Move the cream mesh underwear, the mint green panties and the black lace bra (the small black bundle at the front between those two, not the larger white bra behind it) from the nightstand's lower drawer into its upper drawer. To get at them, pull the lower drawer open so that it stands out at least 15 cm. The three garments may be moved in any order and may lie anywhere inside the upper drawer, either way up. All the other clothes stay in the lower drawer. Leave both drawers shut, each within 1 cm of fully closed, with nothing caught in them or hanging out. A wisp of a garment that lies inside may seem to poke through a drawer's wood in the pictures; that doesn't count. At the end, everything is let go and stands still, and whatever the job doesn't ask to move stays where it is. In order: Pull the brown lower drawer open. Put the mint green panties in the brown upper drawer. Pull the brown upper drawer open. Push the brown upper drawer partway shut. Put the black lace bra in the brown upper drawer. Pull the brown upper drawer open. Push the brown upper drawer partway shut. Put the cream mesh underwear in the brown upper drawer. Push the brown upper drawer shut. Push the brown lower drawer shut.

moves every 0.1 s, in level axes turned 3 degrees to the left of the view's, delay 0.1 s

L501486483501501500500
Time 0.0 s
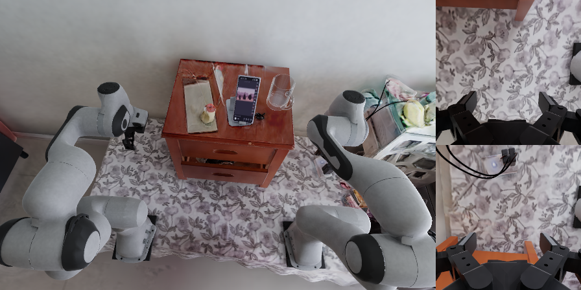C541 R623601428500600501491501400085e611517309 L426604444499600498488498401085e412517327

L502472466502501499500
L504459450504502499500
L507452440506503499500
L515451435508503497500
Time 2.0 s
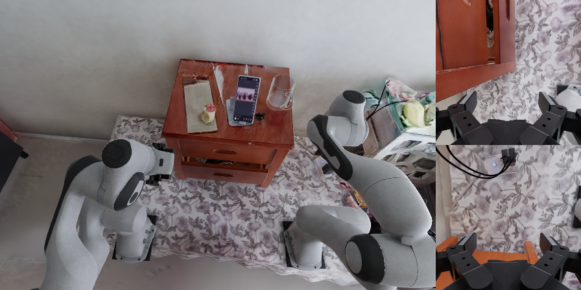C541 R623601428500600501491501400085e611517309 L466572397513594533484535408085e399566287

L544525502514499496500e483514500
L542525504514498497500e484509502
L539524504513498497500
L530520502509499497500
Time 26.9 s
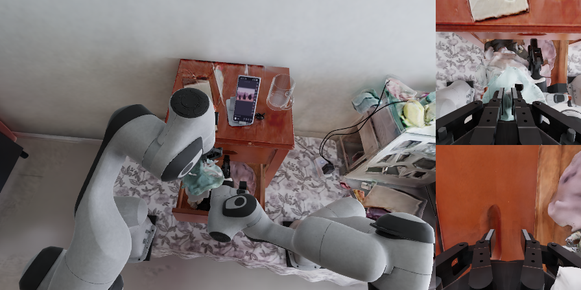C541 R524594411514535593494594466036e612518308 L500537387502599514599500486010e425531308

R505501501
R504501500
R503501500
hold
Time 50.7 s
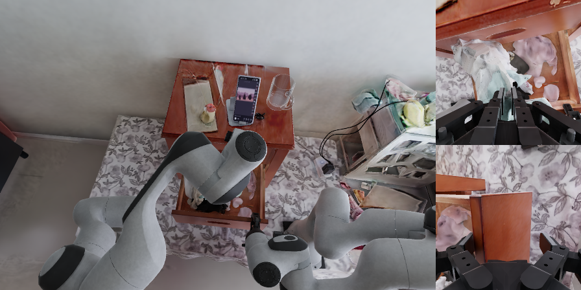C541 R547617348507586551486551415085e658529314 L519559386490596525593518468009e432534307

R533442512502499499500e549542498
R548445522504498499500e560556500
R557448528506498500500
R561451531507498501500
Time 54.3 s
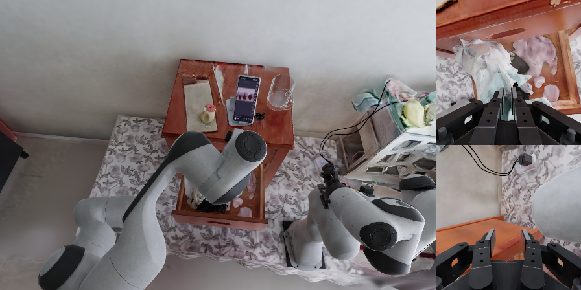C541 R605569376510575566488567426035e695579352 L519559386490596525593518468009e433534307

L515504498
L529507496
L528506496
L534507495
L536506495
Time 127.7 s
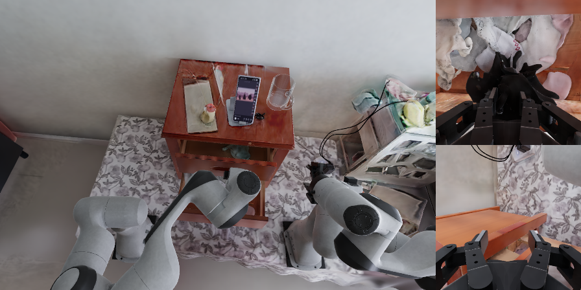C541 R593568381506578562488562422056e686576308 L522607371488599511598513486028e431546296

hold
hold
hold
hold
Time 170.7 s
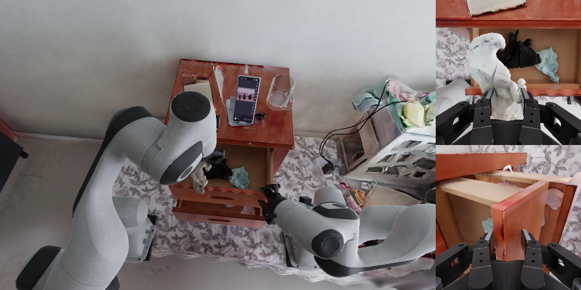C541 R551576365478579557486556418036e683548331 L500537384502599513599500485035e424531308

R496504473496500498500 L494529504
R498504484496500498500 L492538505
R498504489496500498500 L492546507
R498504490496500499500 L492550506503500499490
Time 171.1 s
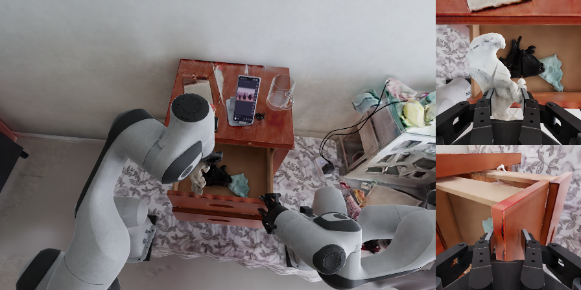C541 R550576360478579558486556418036e682547330 L499543385501599511599501485035e423533306

R498504490496500499500 L493547505504500499490
R498504491496500499500 L495549504504500499490
R499504494 L497550503504500499490
R499504497 L499542503504500499490
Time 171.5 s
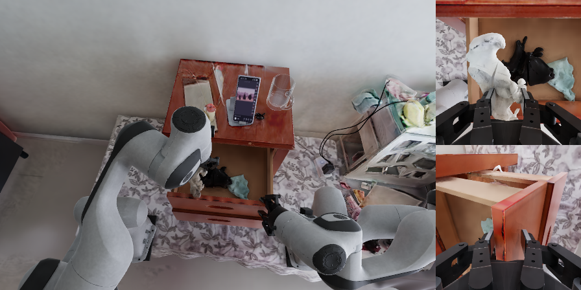C541 R550575358479580556487554417036e682546330 L497556387501599510599501485035e422537301

R500504499 L499544504504500499490
R500504500 L500546505504501498490
R500504501 L500537504503501498490
R500504501 L500536506503501499490
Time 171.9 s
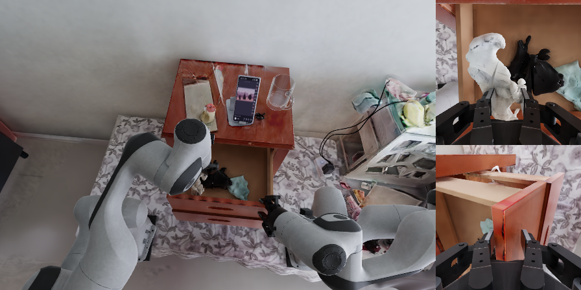C541 R550575357479581555487553416036e681545330 L497568388501599511599501485035e421542298

R500504501 L501535508503500499490
R500504501 L503536511503501499490
R500504501 L504537513503501499490
R500504501 L504537514503501499490
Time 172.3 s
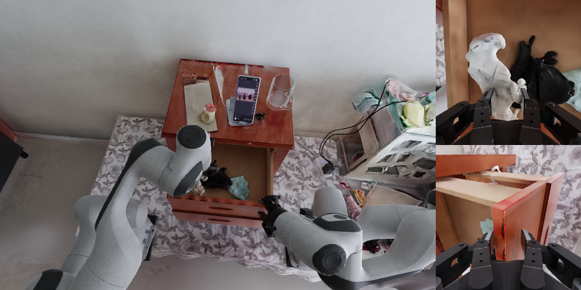C541 R550575357479581555487553416036e681545330 L497577390501599511599501485035e421544296

R500504501 L504536514503501499490
R500504501 L503526510503501499490
R500504501 L502516507503500499490
R500504501 L501509504503500500535
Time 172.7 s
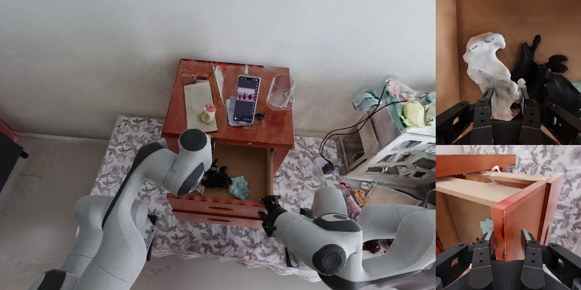C541 R550575357479581555487553416036e681545330 L498585393502599511599500485035e421544296

R500504501 L500509504503500500535
R500504501 L500510503503500500535
R500504501 L500509503503500500527
R500504501 L501507501502501500518
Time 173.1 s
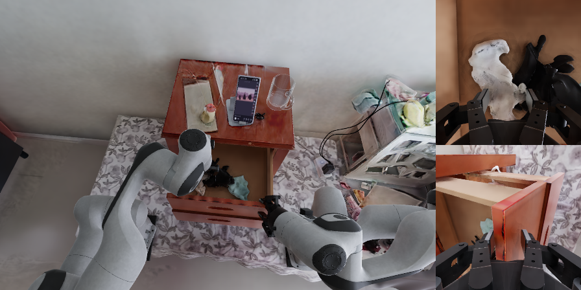C541 R550575357479581555487553416036e681545330 L498586394502599512599500486057e421544296

R500504501 L501505499501501500508
R500504501 L501503498
R500504501 L501501498
R500504501 L500501498
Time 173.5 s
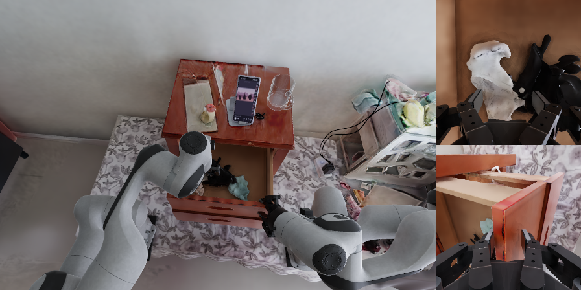C541 R550575357479581555487553416036e681545330 L498587395502599514599500485070e421545295

R500504501 L500500498
R500504501
R500504501
R500504501
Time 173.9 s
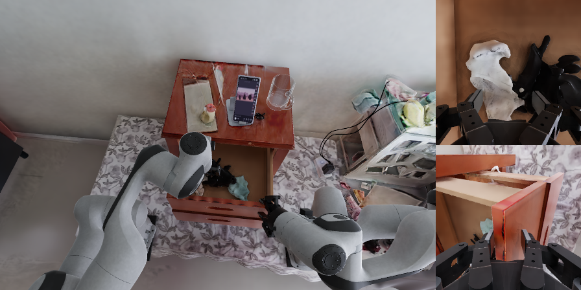C541 R550576357479581555487553416036e681545330 L498587394502599514599500485070e421545295

R500504501 L499487497
R500504502 L499473495
R500503502 L501459491
R500503502 L501450489
R500503502 L501449490
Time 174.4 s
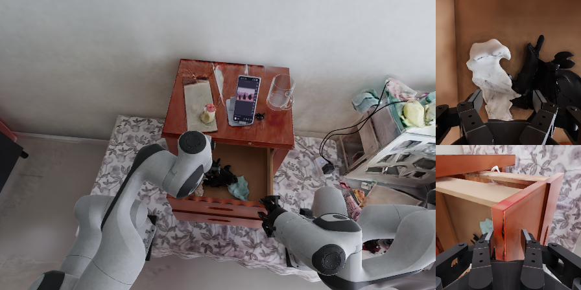C541 R550576357479581554487553416036e681545330 L499583393503599513599499484070e420545295

R500503502 L501453492
R500503502 L501459495500497502500
R500503502 L500465497500497502500
R500503502 L500469499499496503500
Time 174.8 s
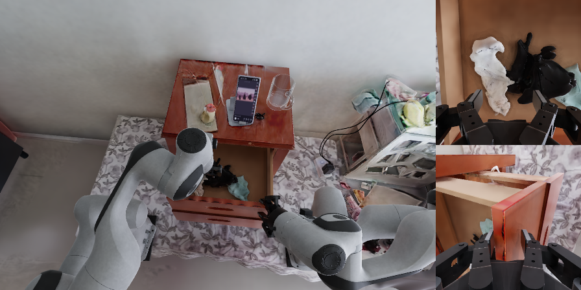C541 R550576357479581554487553416036e681545330 L500573389505599515598498482070e420544296

R500503502 L499472501499496503500
R500503502 L498474502498496503500
R500503502 L498476502498496502500
R500503502 L497478503499496502500
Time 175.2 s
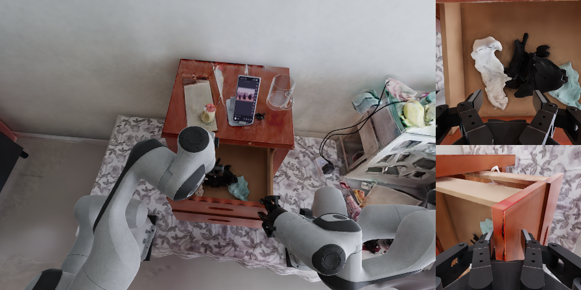C541 R550576357479581554487553416036e681545330 L501569388504599515598499482070e420543297

R500503502 L497478503499497502500
R500503502 L497478502499497502500
R500503502 L496480502499497502500
R500503502 L496482503499496502500
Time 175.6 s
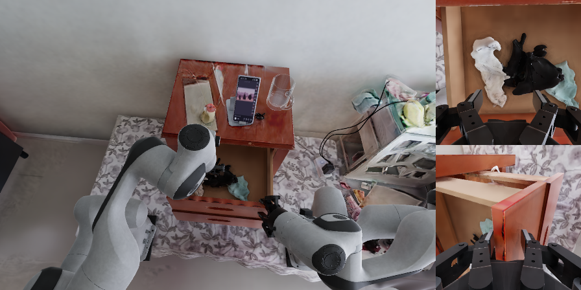C541 R550576357479581554487553416036e681545330 L502566387504599514598499482070e421542297

R500503502 L495485504499496502500
R500503502 L495486505499496502500
R500503502 L495486505499496502500
R500503502 L495486505499496502500
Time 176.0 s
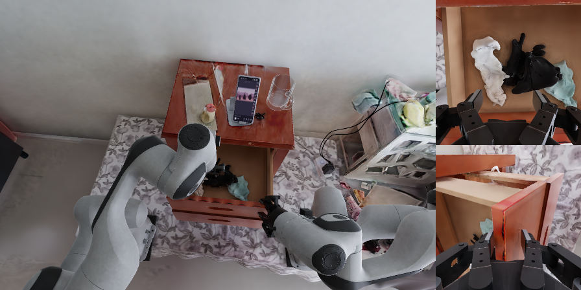C541 R550576357479581554487553416036e681545330 L502565387504599514598499482070e421542298

R500503502 L496488504499497502500
R500503502 L498492502
R500503502 L500496501
R500503502
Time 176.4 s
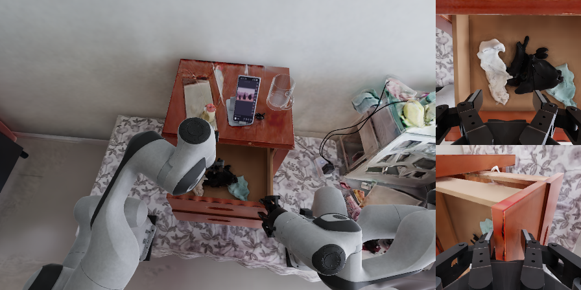C541 R550576357479581554487553416036e681545330 L501562388502599514599500485070e422540299

R500503502
R500503502 L500502499
R500503502 L499502499
R500503502 L499502499
R500503502 L500502499
R500503502
R500503502
R500503502
R500503502
R500503502
R500503502
R500503502
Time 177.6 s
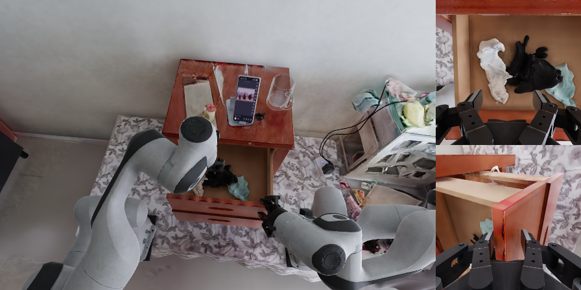C541 R550576357479581554487553416036e681545330 L501562388501599513599501485070e422539300

R500503502
R500503502
R500503502
R500503502
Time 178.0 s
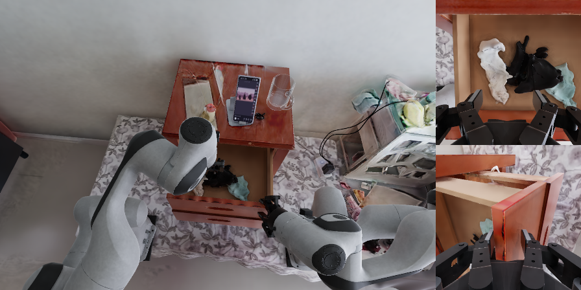C541 R550576357479581554487553416036e681545330 L501562388501599514599501485070e422540300

R500503502
R500503502
R500503502
R500503502
R500503502 L500498496500500499478
R500503502 L499496492500500499478
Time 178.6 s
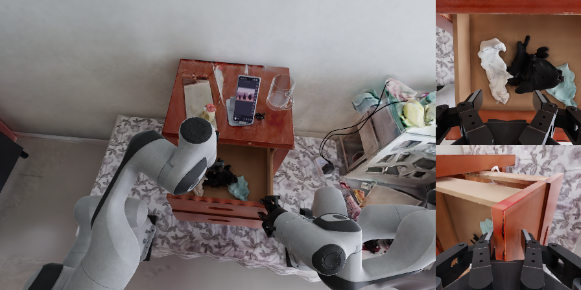C541 R550576357479581554487553416036e681545330 L501562388501599513599501485068e422540299

R502504516 L499494488500500499460
R504504530 L498493485500500499470
R506504544 L497498473504500499479
R507500555 L496503463508499498490
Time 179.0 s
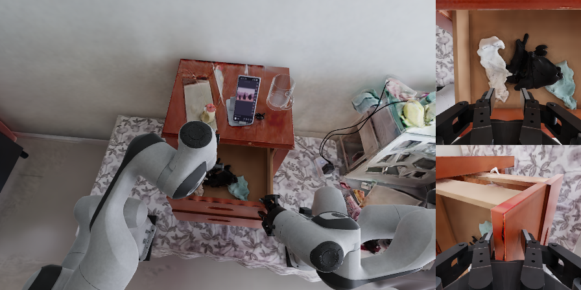C541 R550577358480582553486551415036e681545330 L501562386502599515599501484031e420542298

R508498562503498501500 L495508454512499497500
R507497552505498502500 L495509462510499498500
R507497552505497502500 L495515463511499498500
R508497553506497503500 L496519465512498497500
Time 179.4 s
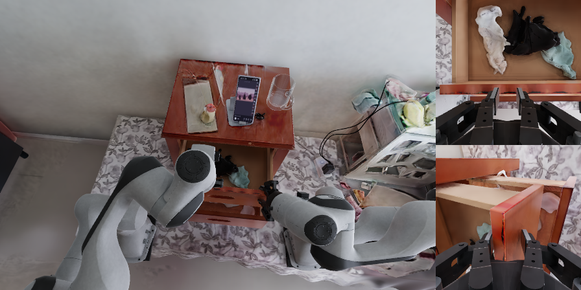C541 R552578370482584551486549414036e681545330 L500562374503597524599501483026e414550292

R509497559506497503500 L497523462513498497500
R507496549506497502500 L497518472511498497500
R507496548506497502500e503511484 L497523475511499497492
R507497547506497502500 L497529478511499496492e467538493
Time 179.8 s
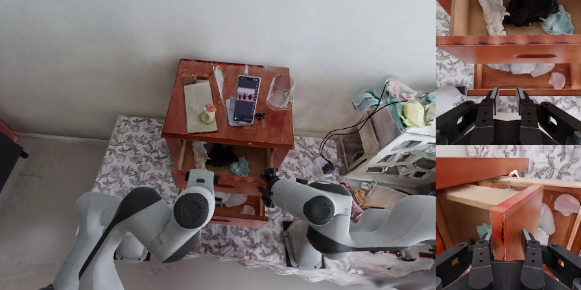C541 R553578381482584551486549414036e681546328 L499568364504593535599502484024e407563287

R508497551506497502500 L498536477511499496495e459536498
R506496543506497502500 L500529483509499496500
R505496537505497502500 L499532485508500496491
R505496533505497501500 L500535488508500496491e462516507
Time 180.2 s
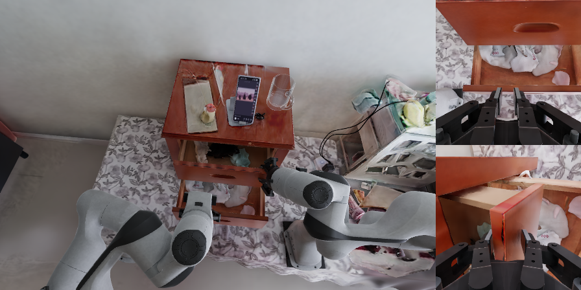C541 R555578390481584551486549414036e681546326 L498576357505589545599502485016e398573285

R505496533505497501500 L501542489508500497495e460515510
R504496529506497501500 L501534491506500497500
R503496524506497501500 L500532491506500497491
R503496519506497501500 L501528492505500497491e470497513
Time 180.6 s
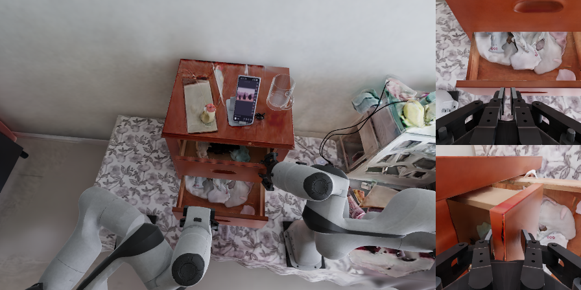C541 R555578394480584551485549414036e680546325 L497587354506585552599502485008e388577287

R502496517506497500500 L502528492505500497494e472492514
R502496516506497500500 L502526492504501498500
R502496514505498501500 L501523491503501499500
R502496510504498501500e504504503 L501519493e481476515
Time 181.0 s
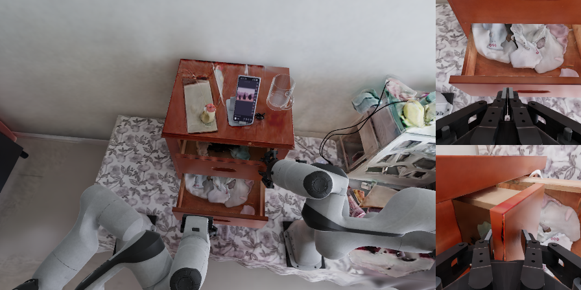C541 R556578397480583552486551415036e680546325 L497594352508582557599500485001e381579290

R501496507503499501500e504504505 L503515494501500500499e484470515
R500498501503499501517 L503510495
R499500496502499501516 L503508495
R498502490501499501513 L503506496
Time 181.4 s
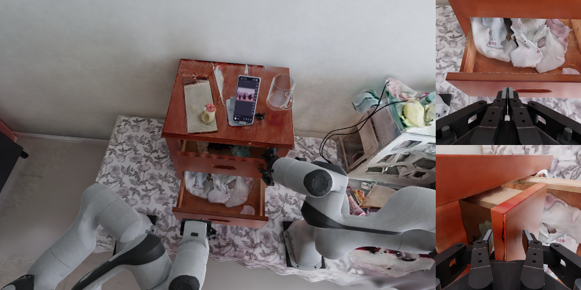C541 R556578399480581555487553416044e680546325 L497597351509580559599499486001e377577293

R499504486 L503505496e495468512
R499502487 L503504497e494468512
R500501487 L503504495
R500501489 L502505495
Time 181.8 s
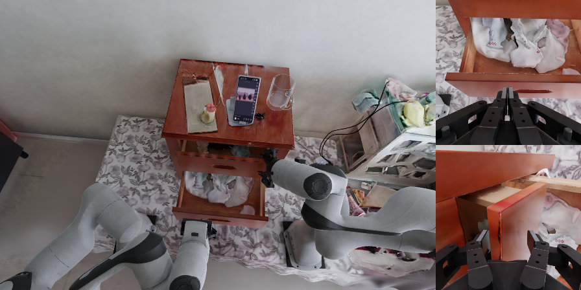C541 R555579398479581555489554417053e681547325 L497598351509580559599499486001e376573294

R500501490 L502503497
R500500490
R500500491498502501500
R500500491498502501500 L500497500
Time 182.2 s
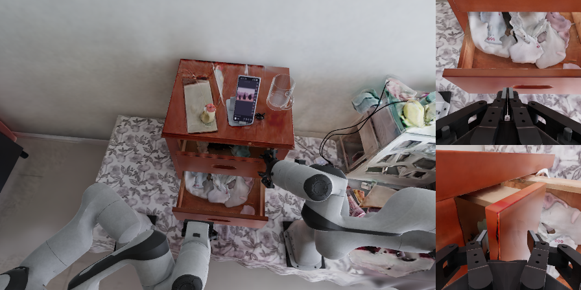C541 R555579398479580556489555417053e681547325 L497600350508581558599501485001e375567296

R501500491498502501500 L500496500
R502501492 L500496500
R503502494 L500496500
R503502495 L500497500
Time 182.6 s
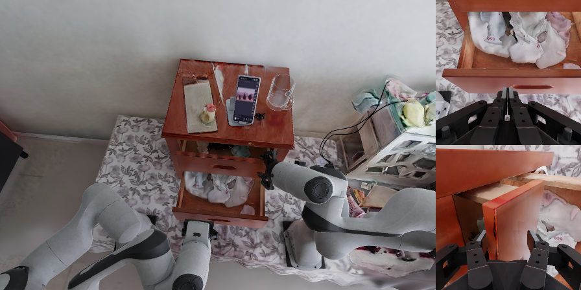C541 R555578397478580556488555417053e682547326 L497599350508582557599501485001e375567296

R503502496 L500497500
R503502497 L499498501
R502502498 L499498501
R502503499
